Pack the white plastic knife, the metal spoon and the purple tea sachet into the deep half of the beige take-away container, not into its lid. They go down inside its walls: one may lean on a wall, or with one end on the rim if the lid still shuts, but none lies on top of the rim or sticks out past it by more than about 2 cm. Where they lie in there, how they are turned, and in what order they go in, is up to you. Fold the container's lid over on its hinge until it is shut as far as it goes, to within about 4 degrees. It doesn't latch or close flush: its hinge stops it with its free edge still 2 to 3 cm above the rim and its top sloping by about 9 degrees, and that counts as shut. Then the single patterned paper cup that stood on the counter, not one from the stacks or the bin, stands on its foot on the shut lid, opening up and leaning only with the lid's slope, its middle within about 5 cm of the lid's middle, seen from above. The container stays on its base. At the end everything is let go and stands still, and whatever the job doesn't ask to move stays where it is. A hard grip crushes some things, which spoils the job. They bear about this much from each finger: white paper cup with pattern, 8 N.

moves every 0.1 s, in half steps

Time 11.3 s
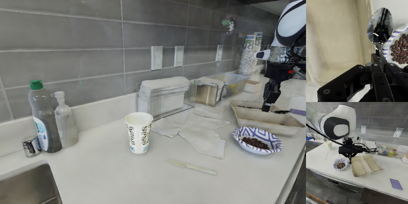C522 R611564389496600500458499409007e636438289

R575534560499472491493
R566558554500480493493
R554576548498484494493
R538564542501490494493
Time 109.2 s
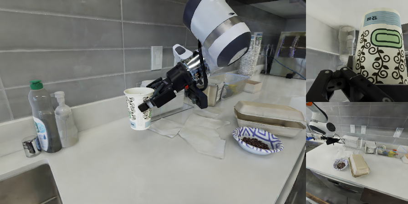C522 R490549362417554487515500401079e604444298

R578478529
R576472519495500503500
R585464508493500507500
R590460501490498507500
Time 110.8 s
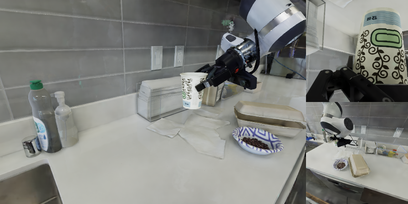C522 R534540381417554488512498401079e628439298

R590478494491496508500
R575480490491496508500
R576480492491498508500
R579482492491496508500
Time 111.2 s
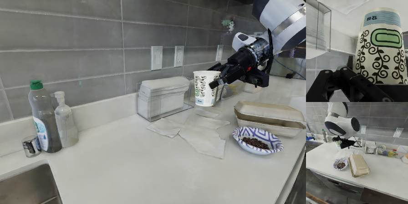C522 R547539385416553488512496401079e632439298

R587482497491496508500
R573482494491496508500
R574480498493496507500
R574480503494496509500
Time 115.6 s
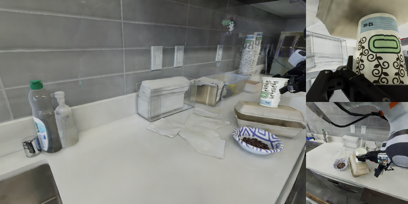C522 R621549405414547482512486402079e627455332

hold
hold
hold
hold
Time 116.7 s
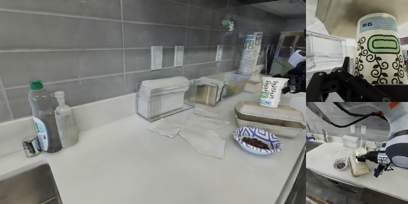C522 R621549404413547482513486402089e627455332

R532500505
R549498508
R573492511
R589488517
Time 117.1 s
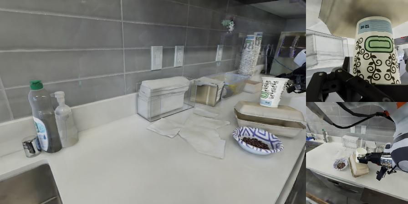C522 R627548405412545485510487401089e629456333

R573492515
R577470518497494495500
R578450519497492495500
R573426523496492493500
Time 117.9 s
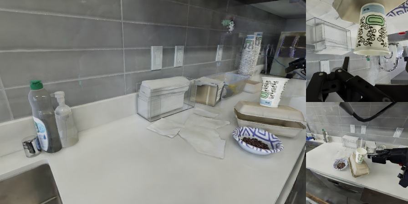C522 R644532410412545486510490401089e638458336

R505502497490494492500
R505504497490496492500
R508504497490496492500
R509502499493496493500
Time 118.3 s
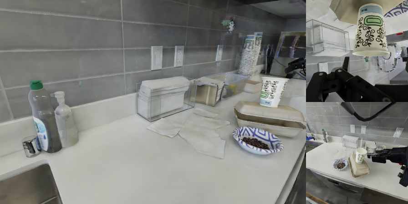C522 R644532410413546484512487401089e638459336

R507502500495498496500
R506502501
hold
hold
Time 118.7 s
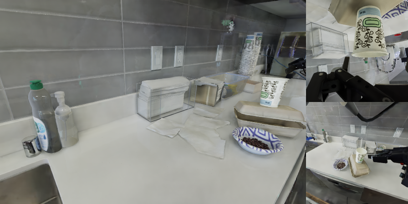C522 R645532410414547482512485402089e638459337

hold
hold
hold
hold
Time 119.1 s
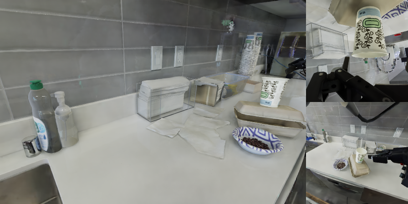C522 R645533410414547482512485402089e638460337

hold
hold
hold
hold
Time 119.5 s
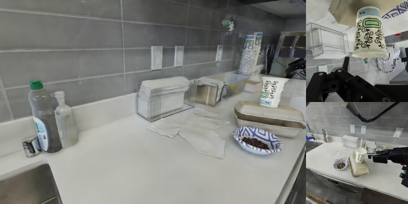C522 R645533410414547482512485402089e638460337

hold
hold
hold
hold
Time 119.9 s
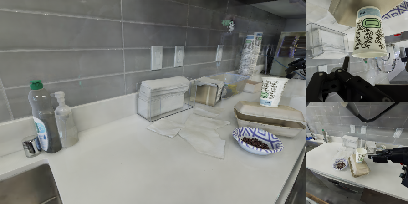C522 R645533410414547482512485402089e638460337

done
